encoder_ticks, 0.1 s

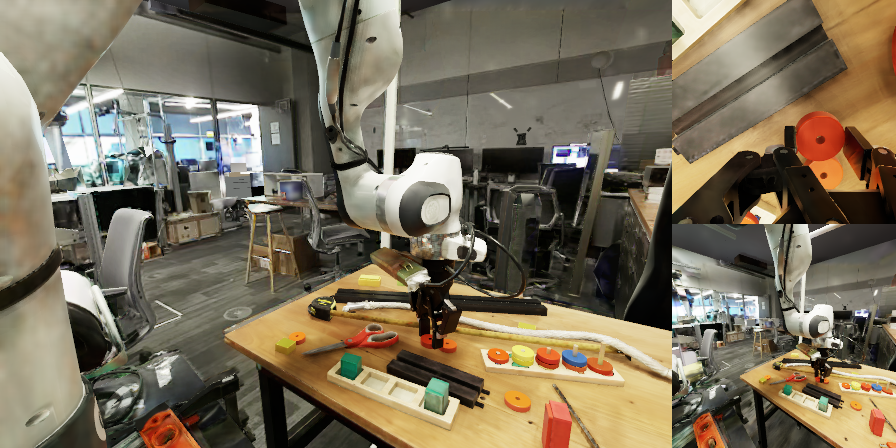R joints 7 35 -3 -121 5 156 21, 568 37 43, -1 1 -100, 35 94 0, 36. Camera 65 -299 395, 62 76 -21, 77 -64 -3
2127,2448,2012,672,2103,3827,2282,36

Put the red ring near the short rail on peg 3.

2128,2377,1991,662,2101,3769,2300,0
